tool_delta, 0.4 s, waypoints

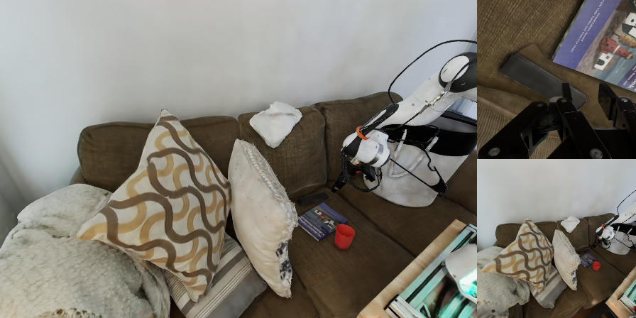R 538 741 894, -29 96 0, -46 -14 -87, 35. Camera 873, 4 55 83, 100 -7 0

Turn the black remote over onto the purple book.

R464421535529482539486
